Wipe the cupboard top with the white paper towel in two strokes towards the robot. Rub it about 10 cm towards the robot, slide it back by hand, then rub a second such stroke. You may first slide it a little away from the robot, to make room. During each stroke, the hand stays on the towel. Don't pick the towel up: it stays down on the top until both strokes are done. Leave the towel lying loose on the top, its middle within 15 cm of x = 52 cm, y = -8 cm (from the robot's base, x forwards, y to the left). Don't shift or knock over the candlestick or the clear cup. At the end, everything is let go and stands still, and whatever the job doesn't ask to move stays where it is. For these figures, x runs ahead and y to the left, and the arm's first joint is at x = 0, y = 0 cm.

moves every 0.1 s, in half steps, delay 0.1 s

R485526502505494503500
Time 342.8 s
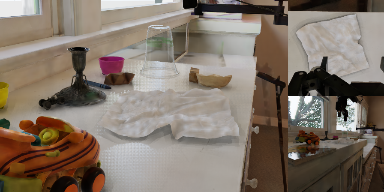C517 R516508373508597476465480408088e623431350

R470552503511490505500
R458576504517484508500
R462570503515486506500
R460574503517484506500
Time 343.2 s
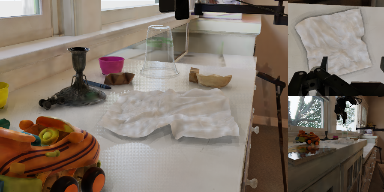C517 R512516373506598481469484406088e621431350

R457574508518482509500
R452576509520480509500
R461564507517482508500
R466556504515484508500
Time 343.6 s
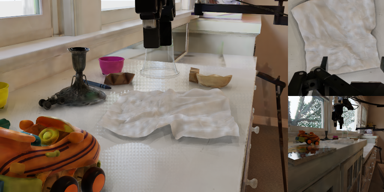C517 R506527373504599489475491404088e616431350

R468548504513486507500
R472542505511486507500
R474536506511488505500
R478530505509488504500
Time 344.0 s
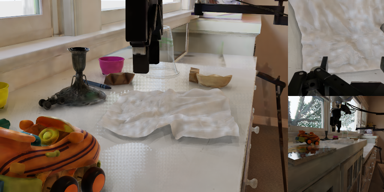C517 R502533374503600494480495402088e612432350

R481526503509490504500
R483522504507490504500
R483518502507492504500
R483518502505492503500
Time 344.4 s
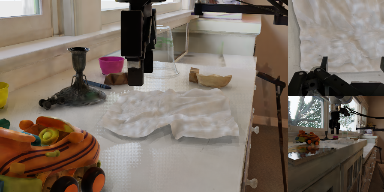C517 R500537374502600497482498402088e610432350

R483518502507492506500
R485514502505492503500
R489510501505492503500
R492504500503494503500
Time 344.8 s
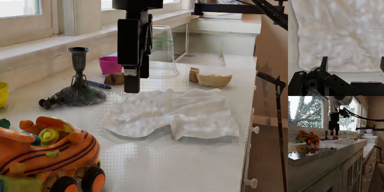C517 R499539374501600499484499401088e609432350

R494502501503494503500
R494500501503496503500
R494500501503496503500
R496500501
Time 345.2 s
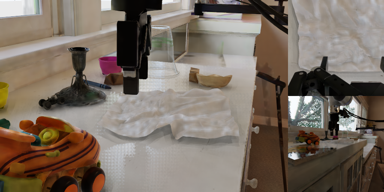C517 R498539375501600500485500401088e609432350

hold
hold
hold
hold
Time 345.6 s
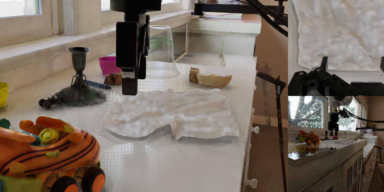C517 R498539375500600501486501401088e608433350

hold
R502524500
R502548500
R502560500
R500560500
R498546501
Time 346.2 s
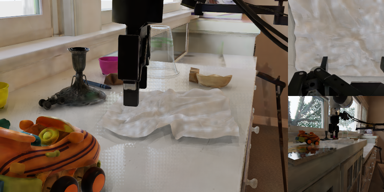C517 R499546374500600501486501401088e607433350

R496532501
R478518513
R460510527
R445508538
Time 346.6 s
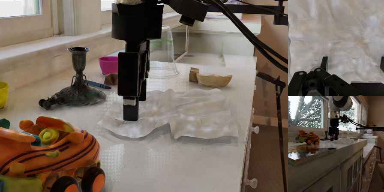C517 R498549375499600501487501401088e604434350

R432508551
R461508542
R495510528
R539508510495502497500
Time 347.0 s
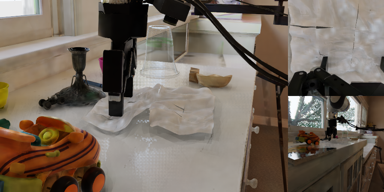C517 R492549380498600502487502401088e601435351

R572506499495502497500
R596506495495502497500
R615506491
R624506490
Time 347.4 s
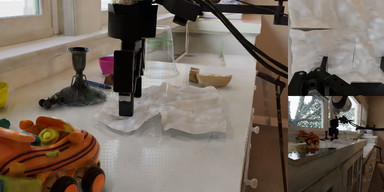C517 R500549379499600501487501401088e606433351

R626506490
R615504491
R603504492
R556504499
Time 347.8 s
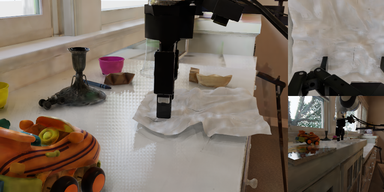C517 R514549378500600501487501401088e616431350

R513504505
R464504512
R430504518
R406504520
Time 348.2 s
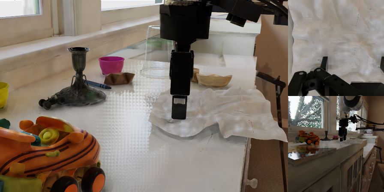C517 R514549378499600501487501401088e618431349

R390506518
R383508516
R382508512495502497500
R395508509495502495500
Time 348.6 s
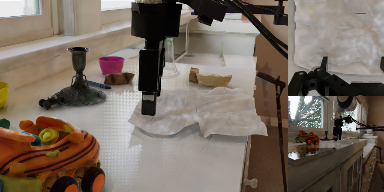C517 R501549381497600503487502401088e608433351

R408508506495502495500
R455508499493502494500
R498508493493502494500
R544506488493502494500
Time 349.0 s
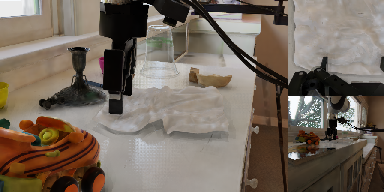C517 R492549382497600503487503401088e601435351

R576506484493502494500
R601506482493502494500
R620506480493502494500
R628504484495502495500
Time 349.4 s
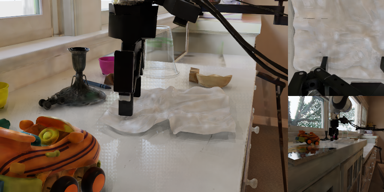C517 R499549380498600502487501401088e606433351

R629504487
R615504491
R603504492
R549504500
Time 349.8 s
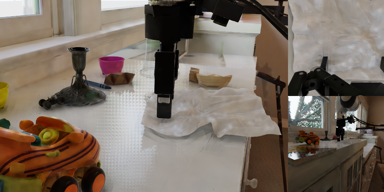C517 R514549378500600501487501401088e616431350

R502502507
R455504514
R423504518
R398504520
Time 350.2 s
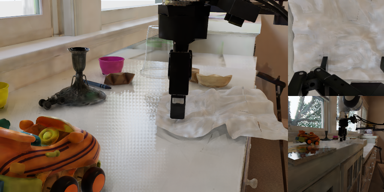C517 R514549378499600501487501401088e617431349

R409506517
R409508510
R412508507495504497500
R433492504495504497500
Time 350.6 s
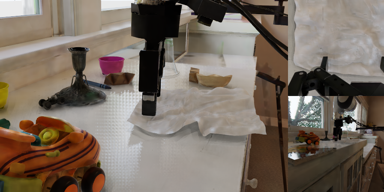C517 R502549381498600503487502401088e609433351

R455480499495504497500
R476444496493502494500
R487410493493502494500
R494372492493504494500
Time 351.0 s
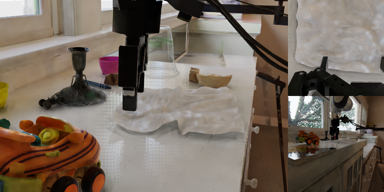C517 R497545382498600503487503401088e606433351

R499348489493502496500
R503380488495502497500
R505422489495502497500
R507466489495502497500
